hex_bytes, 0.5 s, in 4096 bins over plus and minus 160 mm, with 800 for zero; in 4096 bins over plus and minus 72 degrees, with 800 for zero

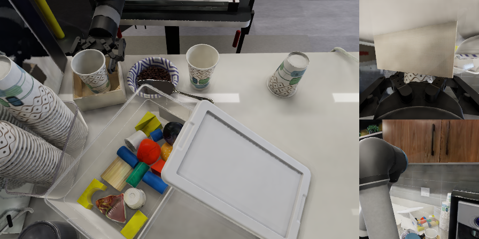R -240 493 407, -9 9 -99, 100 0 -9, 85. Camera 579, -1 89 45, 100 1 0

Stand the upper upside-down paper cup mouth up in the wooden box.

4FB7FE706800800800000
